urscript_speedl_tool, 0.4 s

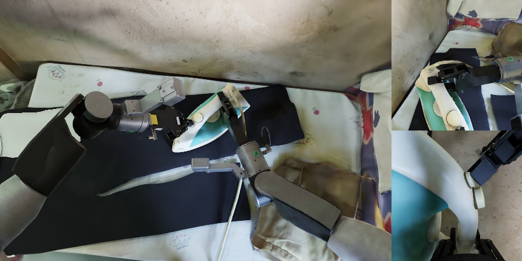R 67 839 353, -38 3 93, -3 -100 2, 28. L -17 831 286, 73 67 16, 23 -2 -97, 0. Camera 948, 0 95 31, 100 0 0

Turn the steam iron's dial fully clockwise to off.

speedl(in_tool([-0.001, -0.002, -0.001, 0.00, 0.00, 0.00]), a=5) # right
rq_move(255) # right
speedl(in_tool([0.008, 0.040, -0.108, -0.02, 0.09, 0.01]), a=5) # left
rq_move(255) # left
